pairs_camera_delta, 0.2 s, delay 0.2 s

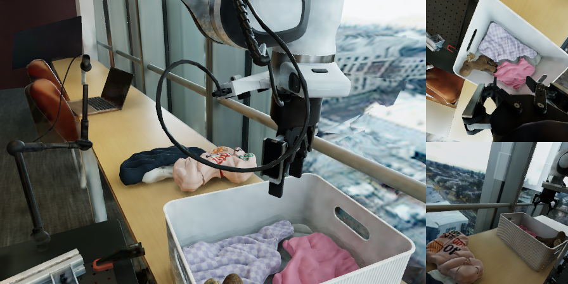R 124 70 532, -2 92 39, 59 -31 75, 76. Camera 527, 0 -92 -39

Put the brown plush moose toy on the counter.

position x=+25 y=-2 z=-3 rotation rx=-0.2 ry=+0.5 rz=-1.2 grip=+1
